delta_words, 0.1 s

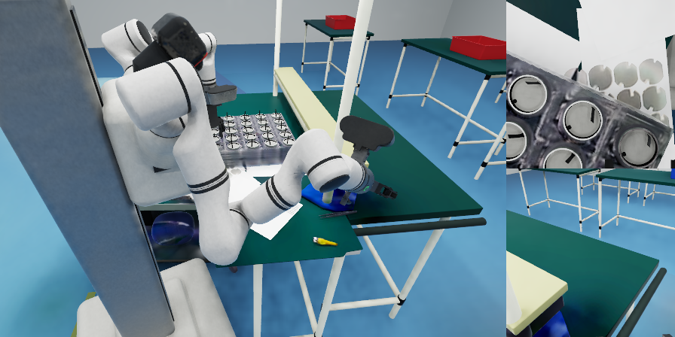R 294 425 525, 59 58 56, 69 0 -72, 62. L -153 509 935, 0 100 0, -85 0 -53, 62. Camera 629, 0 58 82, 100 0 0

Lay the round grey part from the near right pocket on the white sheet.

L right 2 down 4 near 5 tipaway 0
